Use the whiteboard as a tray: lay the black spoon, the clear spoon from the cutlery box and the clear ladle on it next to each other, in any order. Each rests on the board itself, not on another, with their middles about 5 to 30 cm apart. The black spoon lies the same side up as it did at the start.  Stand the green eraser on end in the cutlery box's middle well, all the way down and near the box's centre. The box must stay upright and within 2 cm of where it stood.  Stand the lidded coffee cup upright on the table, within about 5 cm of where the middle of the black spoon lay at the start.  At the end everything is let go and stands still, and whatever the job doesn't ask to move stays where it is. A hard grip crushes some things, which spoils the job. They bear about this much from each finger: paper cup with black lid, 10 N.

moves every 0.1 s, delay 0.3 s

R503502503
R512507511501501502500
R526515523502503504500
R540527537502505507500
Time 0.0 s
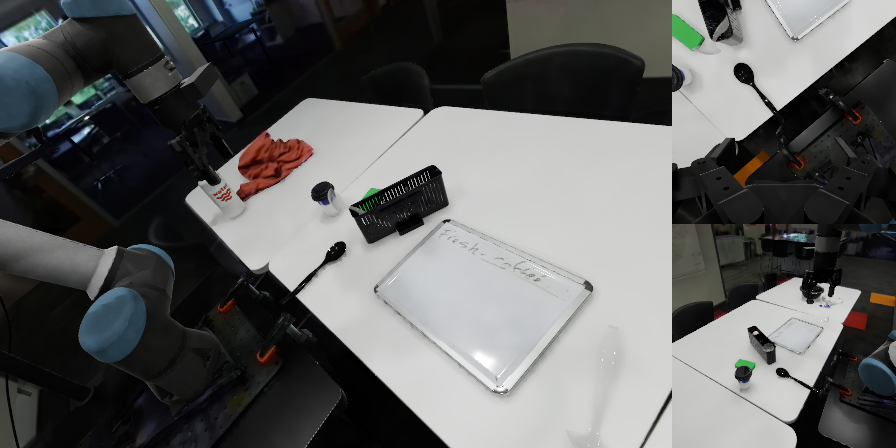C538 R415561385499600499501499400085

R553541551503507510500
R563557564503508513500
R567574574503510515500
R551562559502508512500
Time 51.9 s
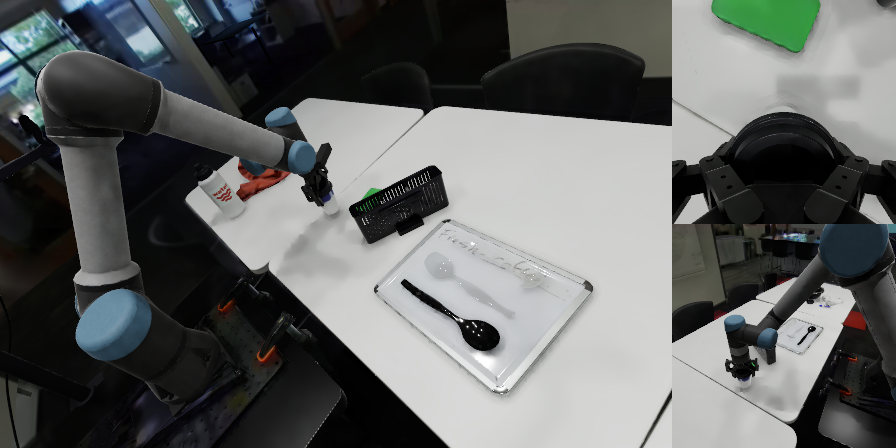C538 R424650464500600500472500404075

R502495502
R502496502
R502497502
R502498501
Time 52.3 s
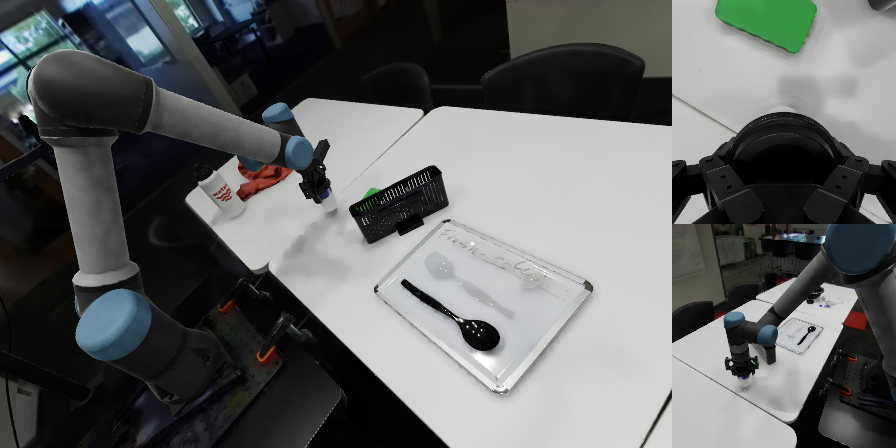C538 R424648464500600500472500404075

hold
hold
hold
hold
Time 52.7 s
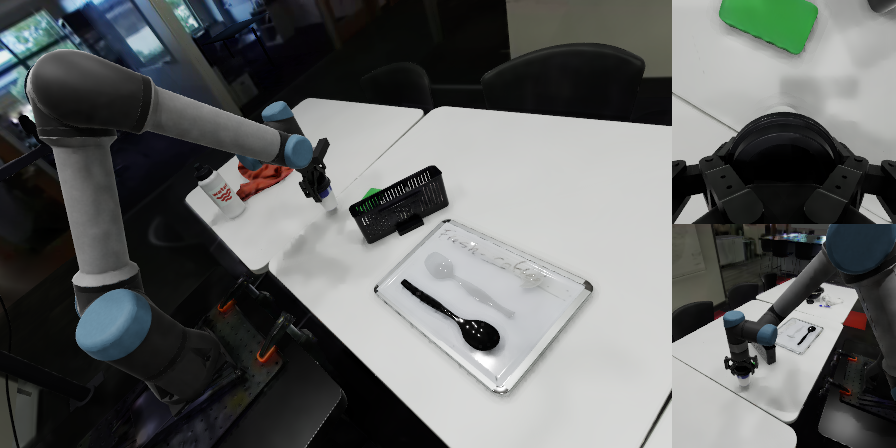C538 R424647465500600500472500404075

R501501493
R502501473
R502501445
R499501413
R492502387
R481502369
R481502395
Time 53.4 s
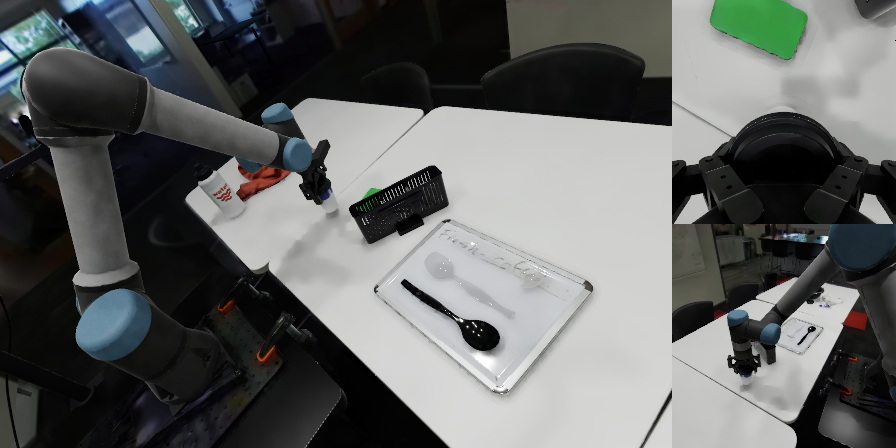C538 R425647454500600500472500404075

R471502395
R464502401
R460502408
R464502425
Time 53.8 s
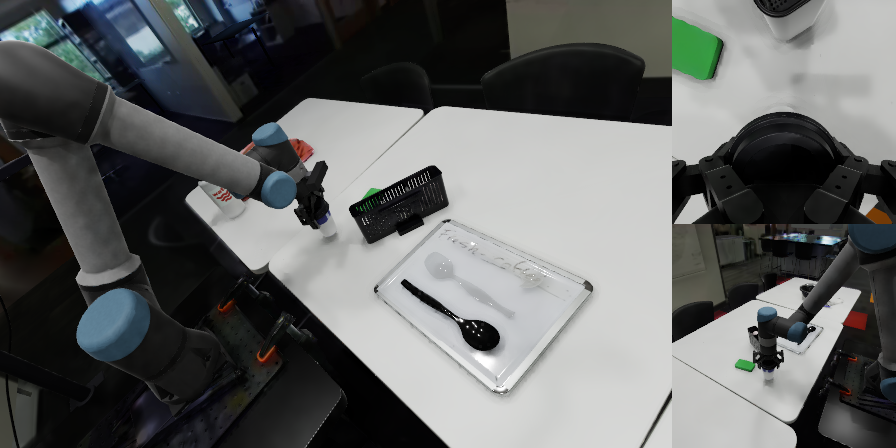C538 R421647426500600500472500404075

R473502449
R482501470
R490501484
R494501492
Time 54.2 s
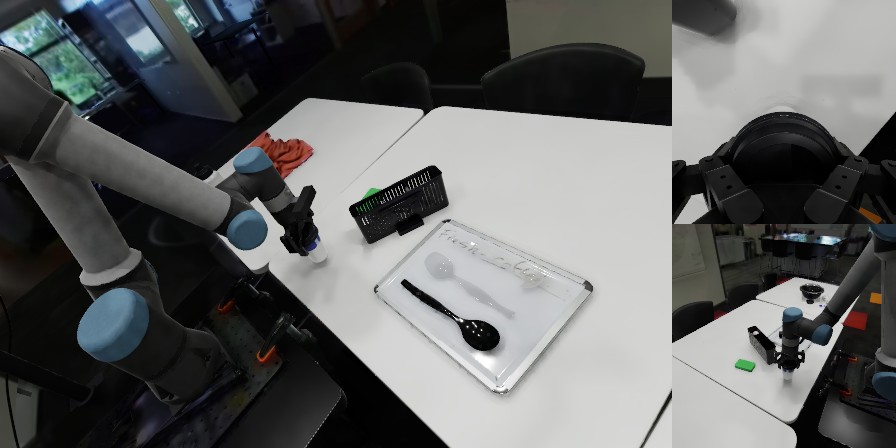C538 R413647407500600500472500404075

R496501496
R497501498
R498501499
hold
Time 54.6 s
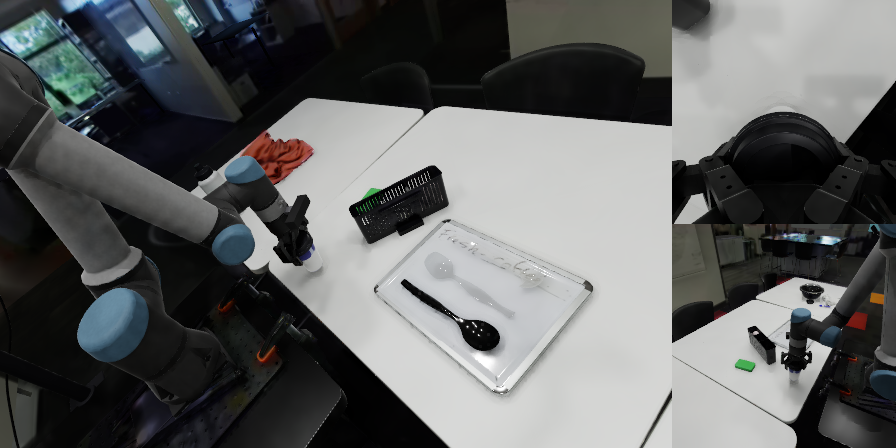C538 R412647405500600500472500404075

hold
hold
hold
R500506500
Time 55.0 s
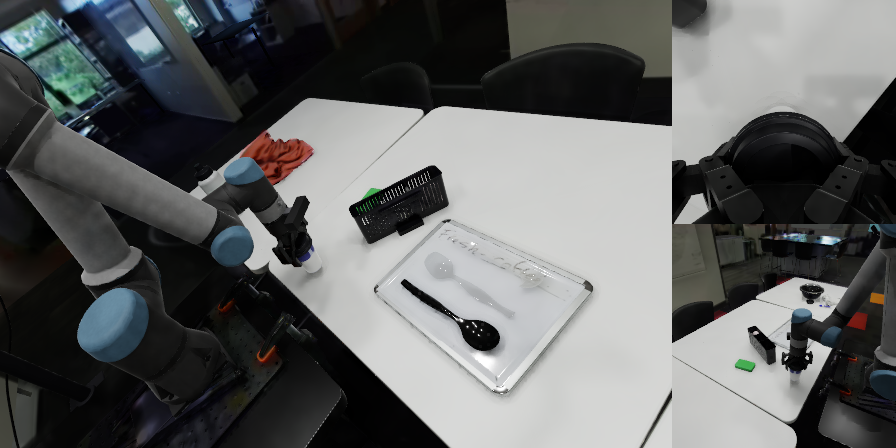C538 R411647404500600500472500404075

R500512500
R500518500
R500516500
R500516500
R500514500
R499511500500500501510
R499508499499500501510
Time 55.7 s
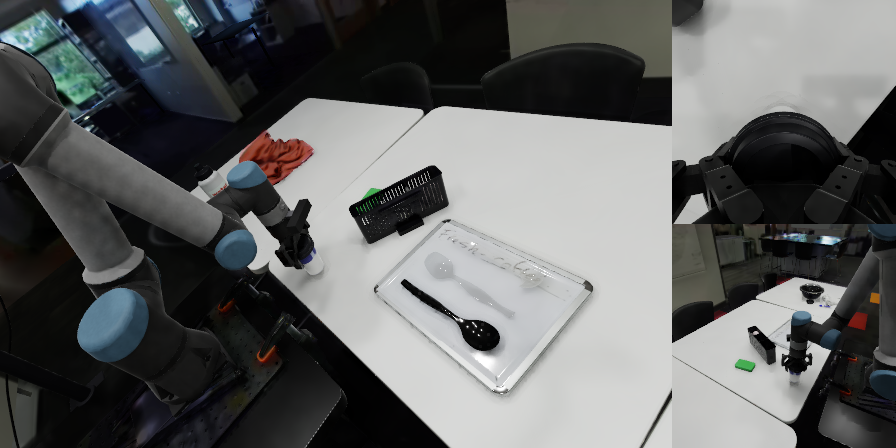C538 R411651405500600500472500404075

R499505499499500501510
R500503499500500500510
hold
hold
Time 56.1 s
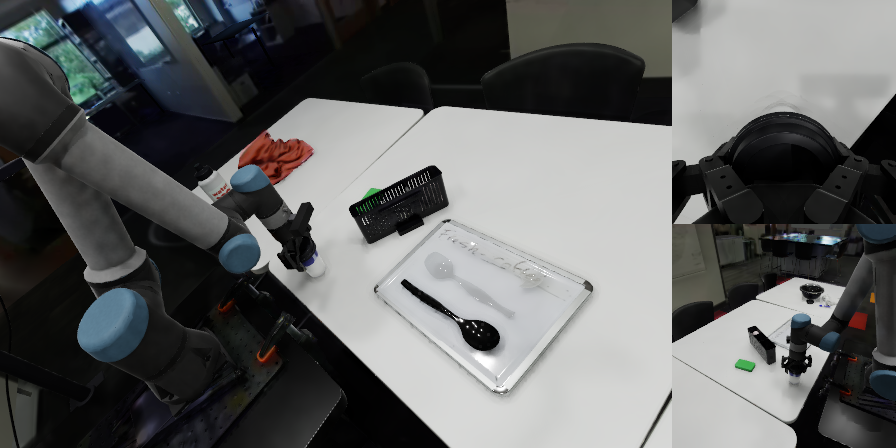C538 R411653404500600500472500404084

hold
hold
hold
hold
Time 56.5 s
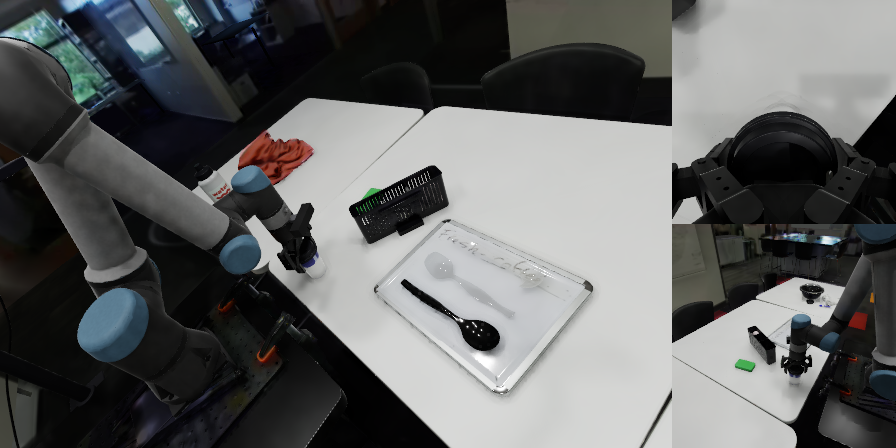C538 R412654404500600500472500404085

hold
R499486500
R499471500
R504452503499501500500
R509438505498503500500
R518440509497507499500
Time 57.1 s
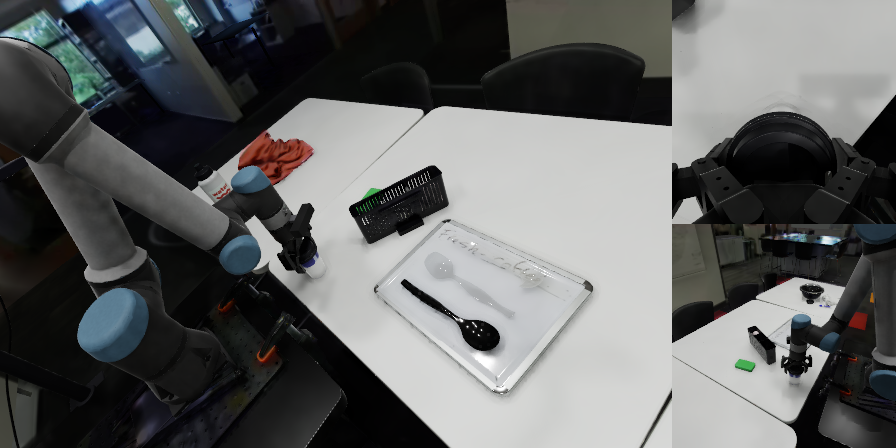C538 R411652404500600500472500404085

R526446513496510499500
R522462511497509499500
R517475509498506499500
R510485505499504499500
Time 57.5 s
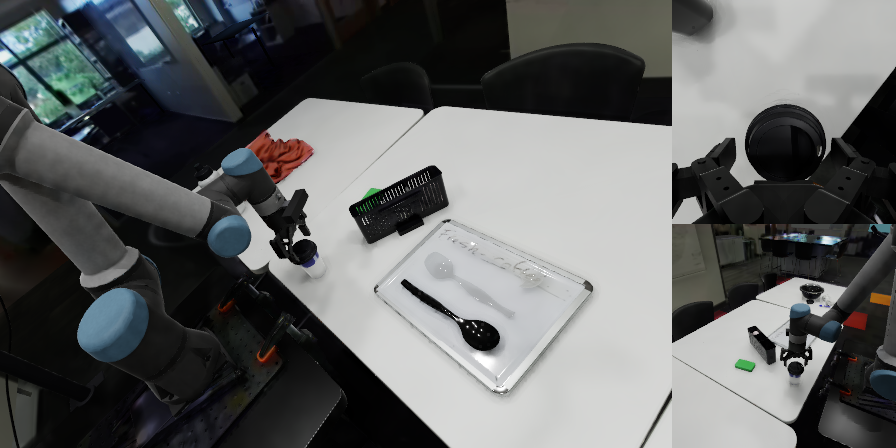C538 R415638406500600498467498405085

R506492503
R503495502
R502496502
R501497501
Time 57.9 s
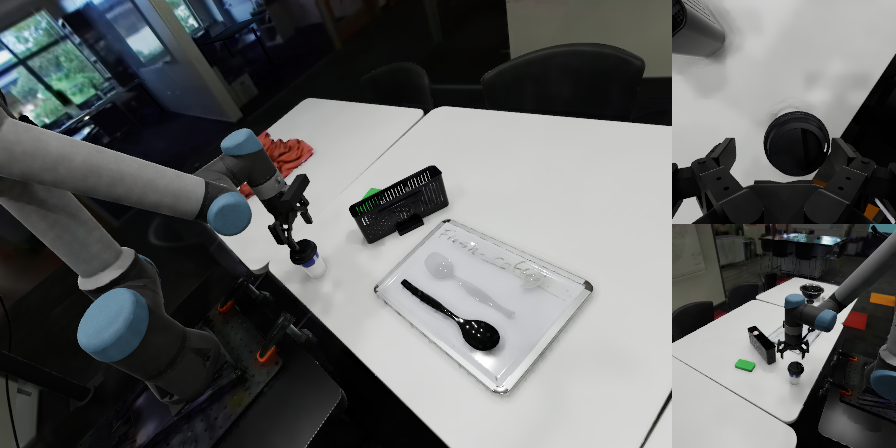C538 R418634407500600497463497407085

R501498501
hold
hold
hold
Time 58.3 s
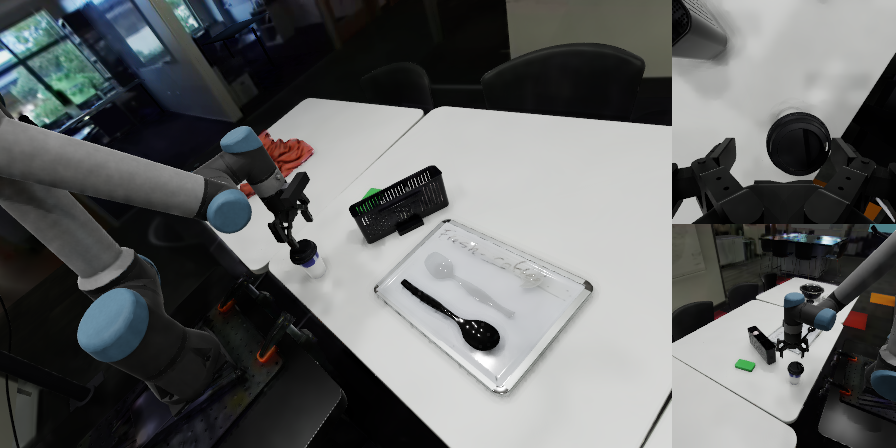C538 R418633408500600497463497407085

hold
R501501501
R505500504500502501500
R511500509499505501500
R518500515498509502500
R526499522497514503500
R534499529496518504500
R541500535495522504500
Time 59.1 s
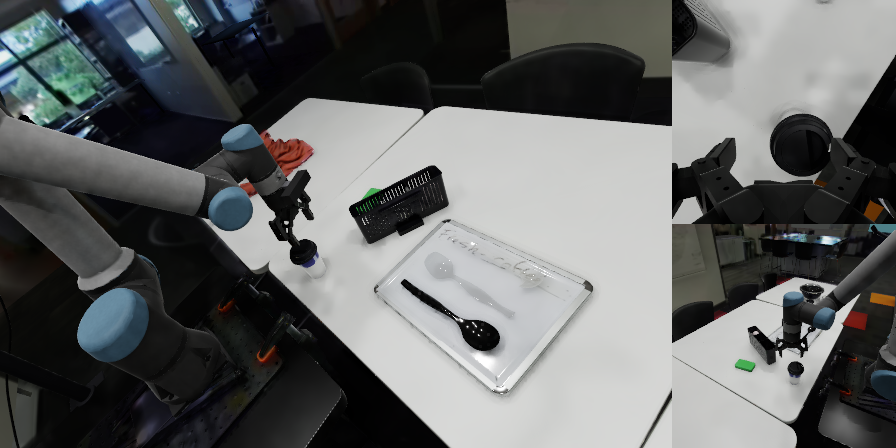C538 R421633410500600496460496409085

R546500541494526505500
R551502546492529505500
R554503551491532505500
R556505554489534505500
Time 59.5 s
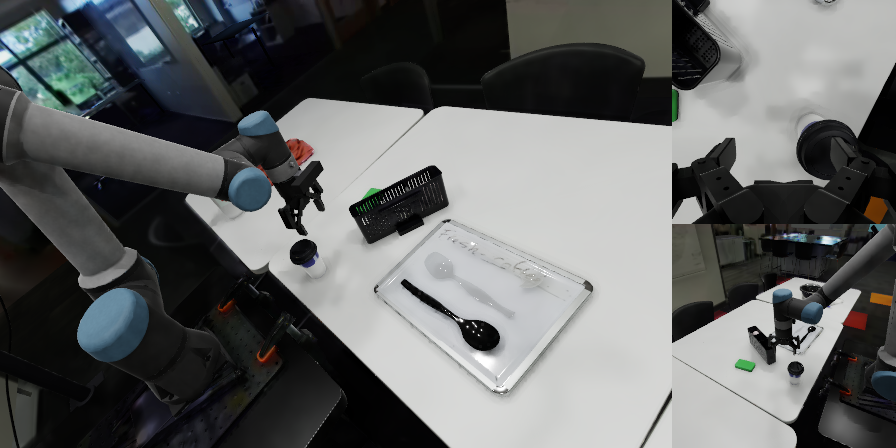C538 R429632416497600493447493416085

R557506557488536504500
R556509559487538503500
R555511561485539503500
R552513561484540502500
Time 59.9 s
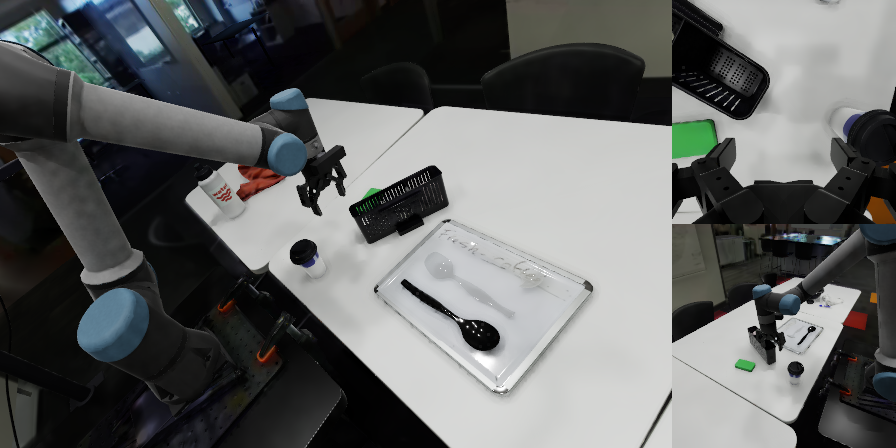C538 R442632429490599488427484434085

R548516560483541501500
R544518559482541500500
R539520557481540499500
R534521554480539498500
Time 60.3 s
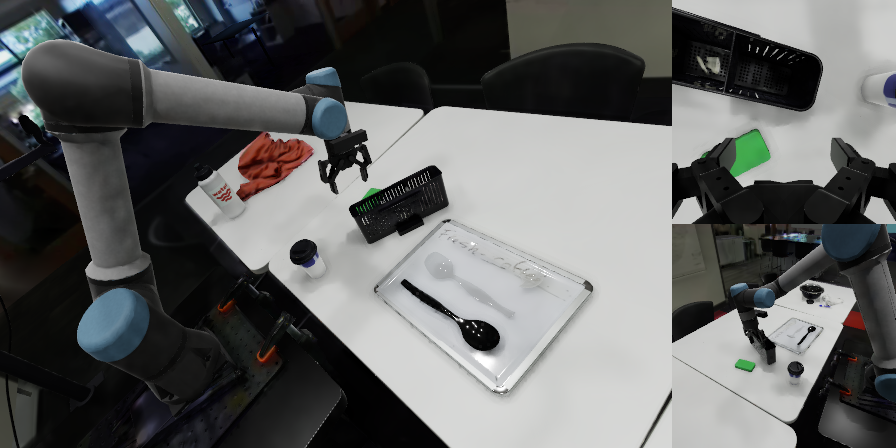C538 R457635445482596479409476468085

R528523550479538497500
R522524546479537496500
R517524541479536495500
R512524537479534495500
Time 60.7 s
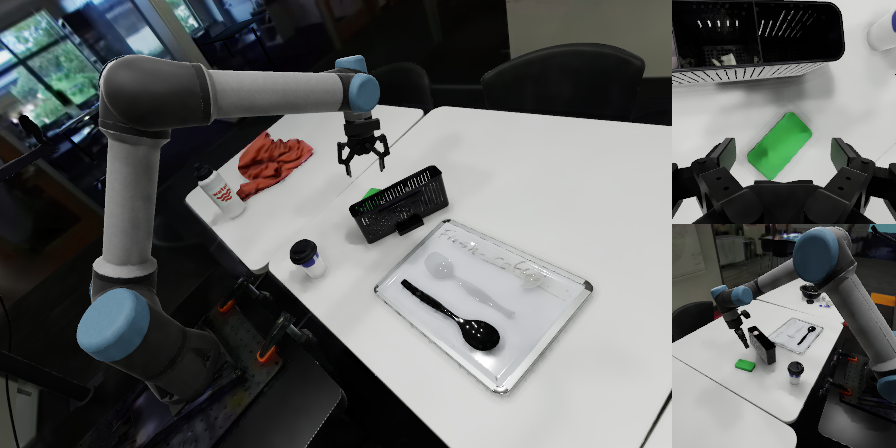C538 R466639459475593471403475503085

R507524532480532495500
R503523527481529494500
R500522523482526494500
R498521518483523494500
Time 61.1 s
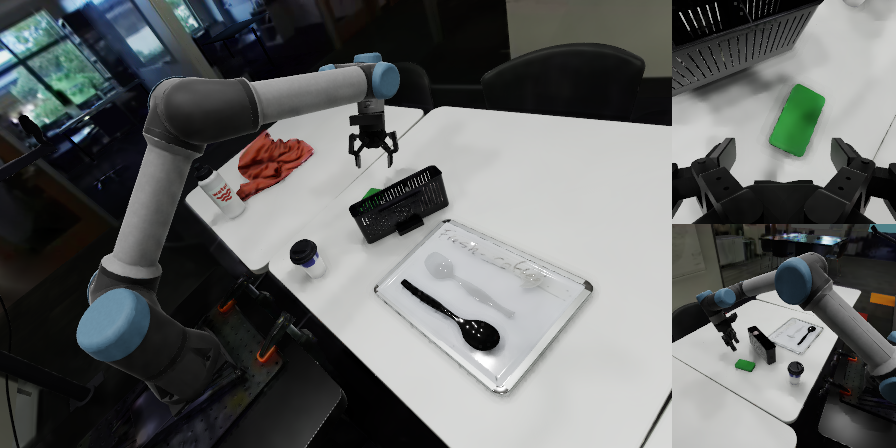C538 R470644468469588464408482535085

R496519515485520495500
R495517511487516496500
R495514508490513497500
R496511505492509498500
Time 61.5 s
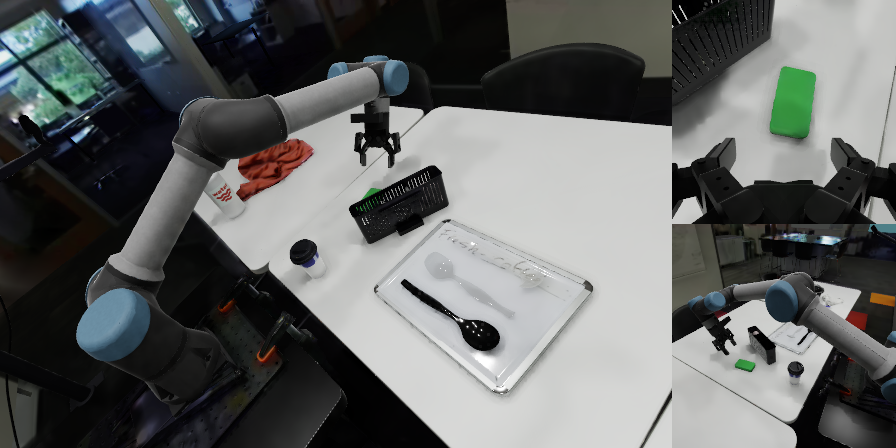C538 R470647473466585459415492553085

R497509503495506499500
R498507501497503499500
R498506500
R499505499
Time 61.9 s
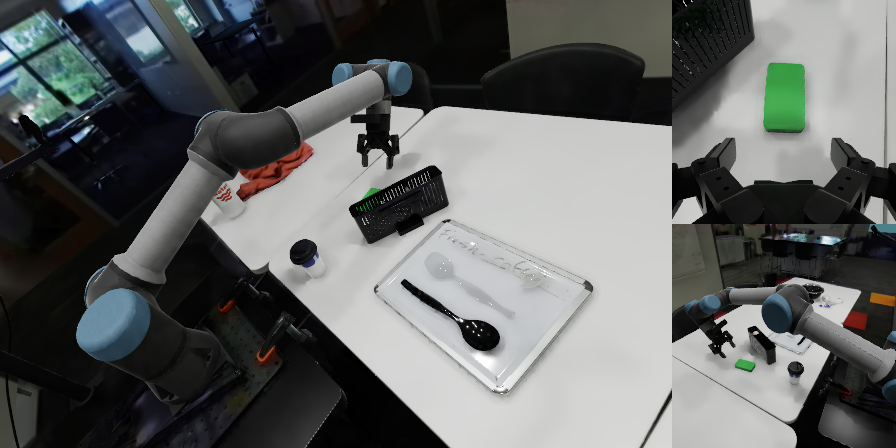C538 R469650475464582456421499561085

R499504499
R499504499
R499504499
R499503499
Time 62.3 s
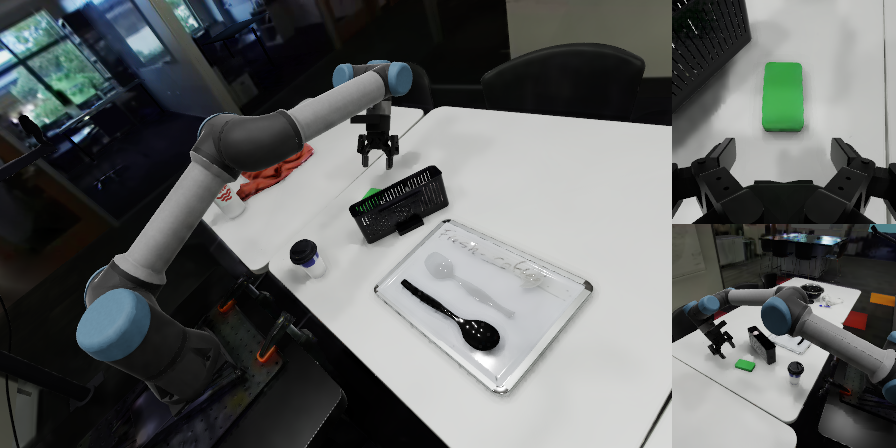C538 R469650476464582456422500562085

hold
hold
hold
hold
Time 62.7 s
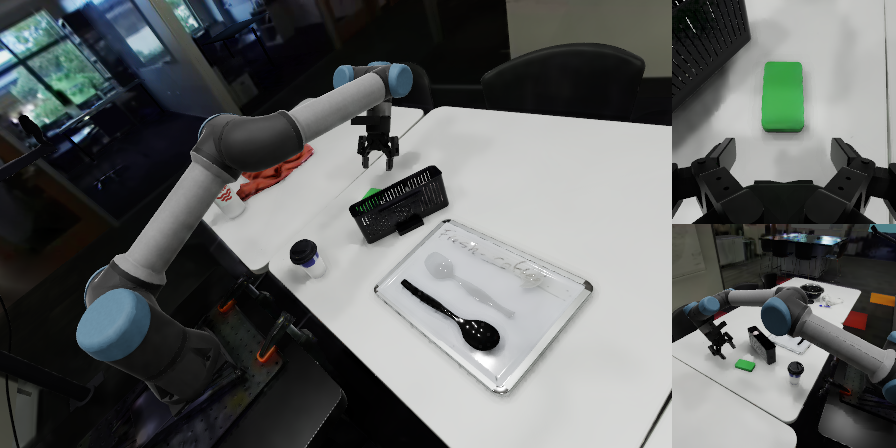C538 R469651475464582455422500562085

hold
hold
R500498501
R500498501
R500498501
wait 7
R498504497
R496509493
R494514490
R494514490
R494515489
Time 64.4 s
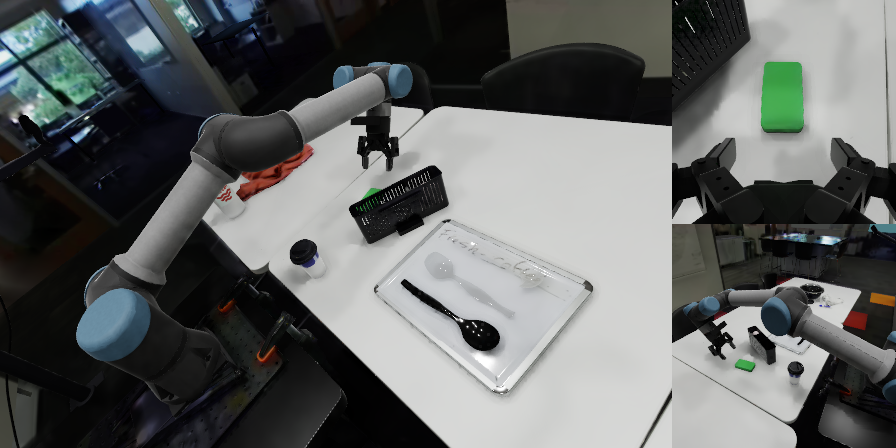C538 R469652475464582455422500562085

R494515489
R494515489
R495515490
R495514490
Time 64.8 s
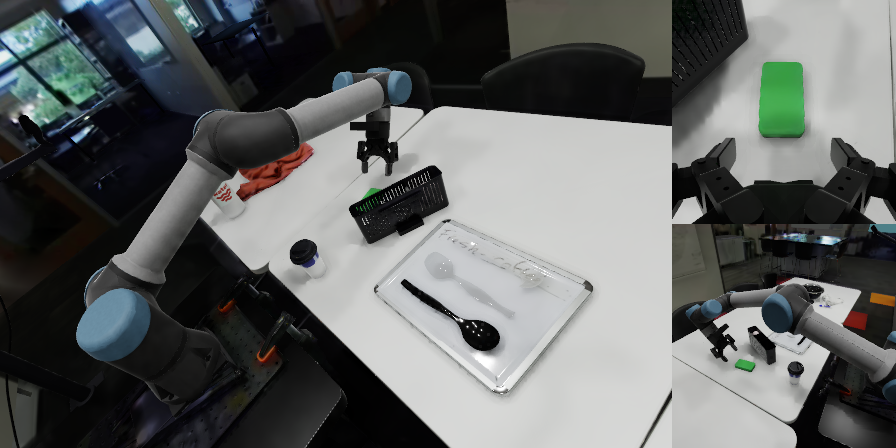C538 R467655473464582455422500562085

R496512491
R497511492
R497510492
R498509493
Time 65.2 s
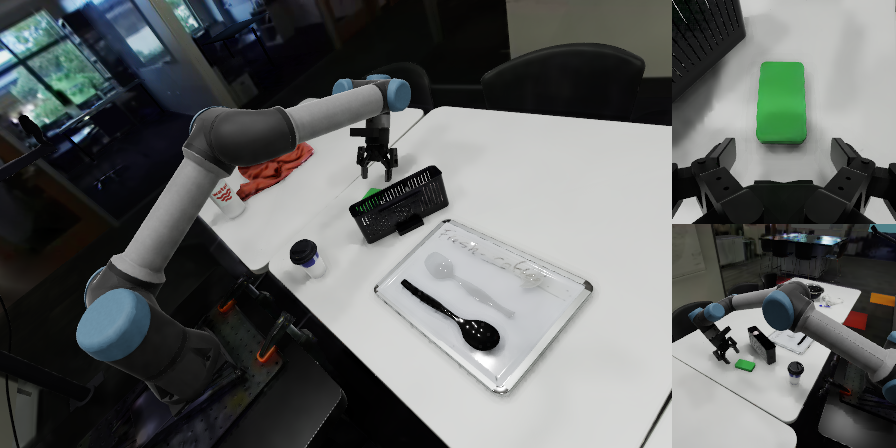C538 R465658471464582455422500562085

R498508493
R498508494
R498507494
R499507495
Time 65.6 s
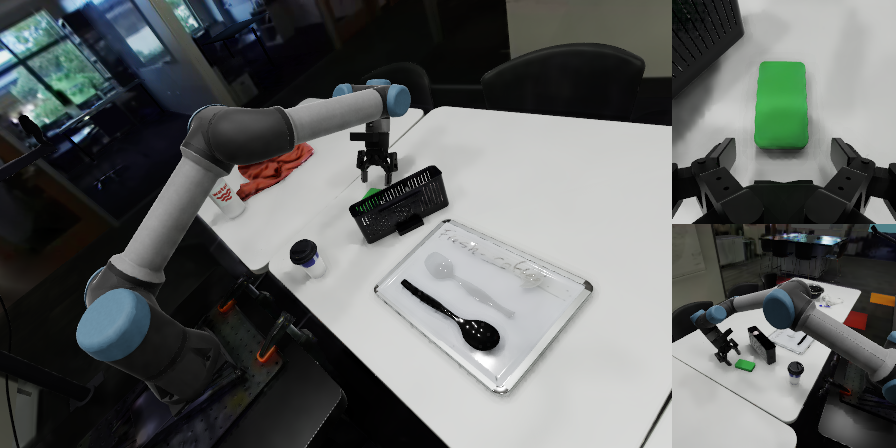C538 R464661470464582455422500562085

R499506495
R499505495
R499505495
R500504496
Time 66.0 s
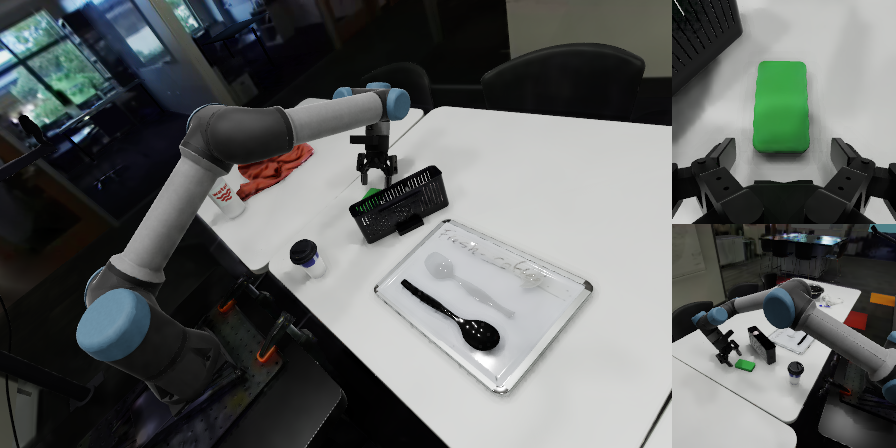C538 R463662469464582455422500562085

R500504496
R500504496
R500504496
R500504496
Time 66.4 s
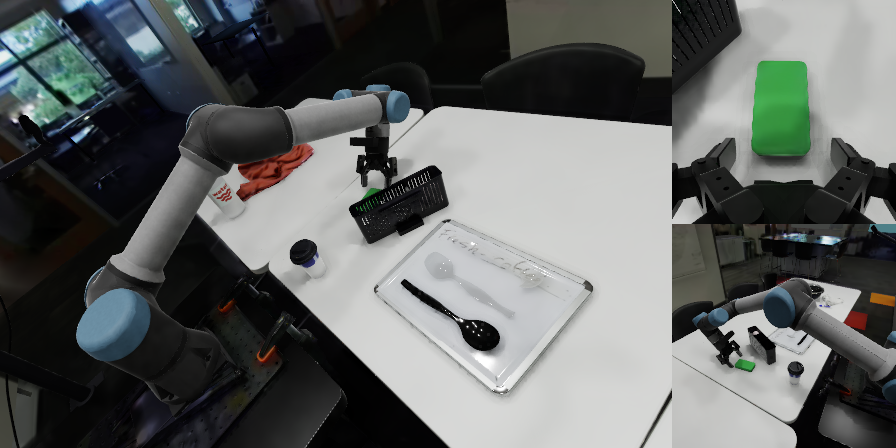C538 R463663468464582455422500562085

R500504496
R500504496
R500503496
R500503496
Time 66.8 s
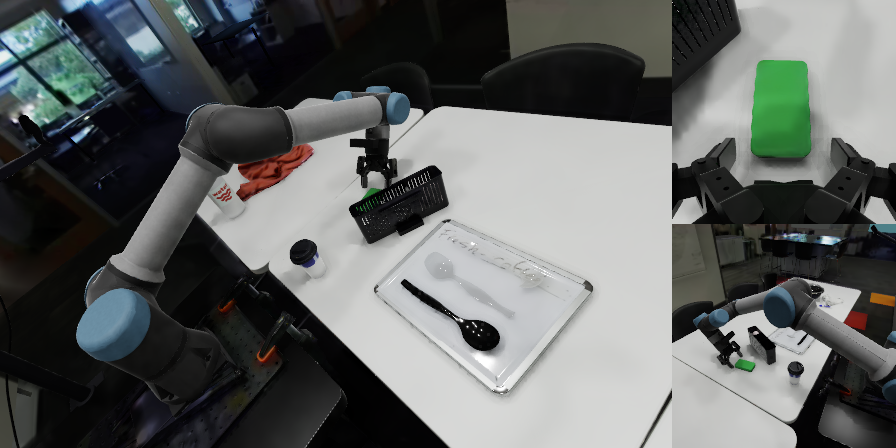C538 R463664468464582455422500562085

R500503496
R501502497500501500460
R501501497500501500460
R501500498500501500460
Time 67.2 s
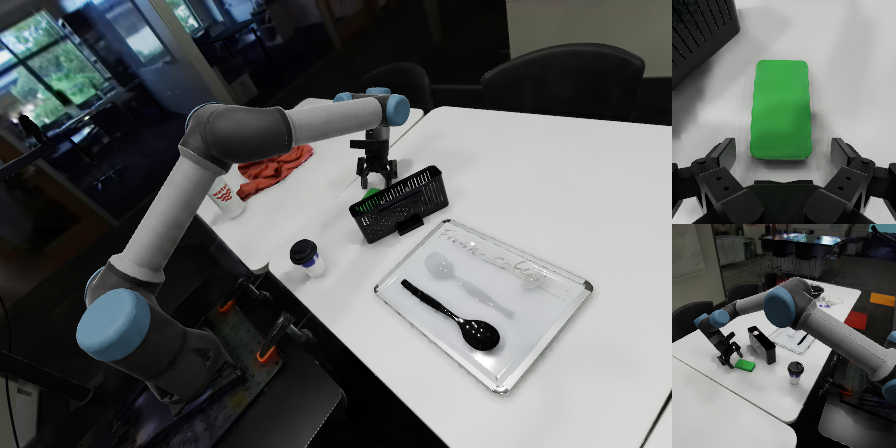C538 R462665467464582455422500562085

R501500498
R501500498500501500460
R501500499500500500460
R500500499500500500460
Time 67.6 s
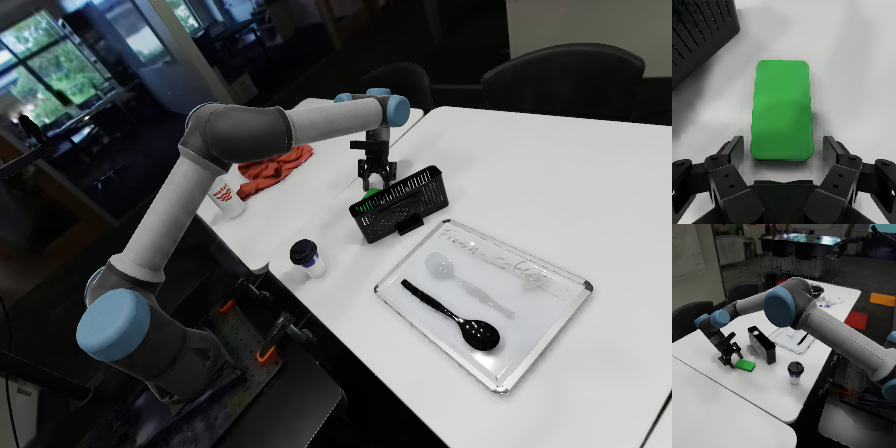C538 R462665467464582456422500563054

R500500500500500500460
R500500500500500500460
hold
R502486503504498499490
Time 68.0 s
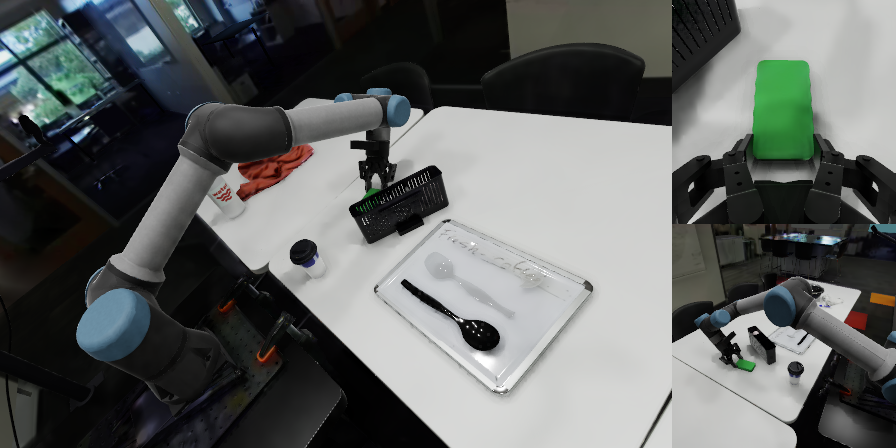C538 R463665467464582456422500563050

R504471505509496498490
R507450506515493497490
R509433506520491496490
R511422500524489495490
R511417494526488494490
R511415486528487494490
